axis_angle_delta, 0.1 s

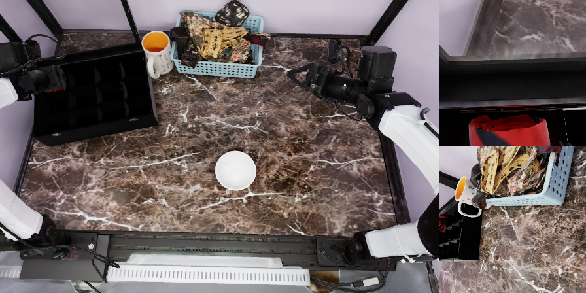R 424 -239 202, 54 69 -48, 18 -65 -73, 95. L 499 509 71, 62 15 -77, 24 -97 1, 61. Camera -6 -36 824, 36 1 -93, 3 -100 0

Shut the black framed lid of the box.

right position: 0.0 0.0 0.0
left position: -0.9 -0.4 2.7; rotation: 0.73 0.14 -0.66 1.5; gripper: 6.1
